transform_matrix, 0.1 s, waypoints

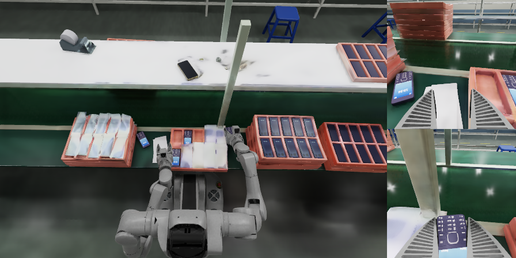R 660 -273 97, 80 7 -60, 10 -100 1, 55. L 539 177 81, 88 15 -44, 17 -99 1, 66. Camera -105 -15 1394, 51 0 -86, 1 -100 1
right matrix: 0.594 0.095 0.799 0.660 0.062 -0.995 0.073 -0.273 0.802 0.006 -0.597 0.097; gripper: 0.055
left matrix: 0.434 0.168 0.885 0.539 0.079 -0.986 0.148 0.177 0.897 0.005 -0.441 0.081; gripper: 0.066

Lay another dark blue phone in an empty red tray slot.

right matrix: 0.590 0.093 0.802 0.659 0.055 -0.996 0.075 -0.220 0.805 0.000 -0.593 0.106; gripper: 0.044
left matrix: 0.459 0.274 0.845 0.561 0.146 -0.962 0.232 0.220 0.876 0.017 -0.481 0.081; gripper: 0.065
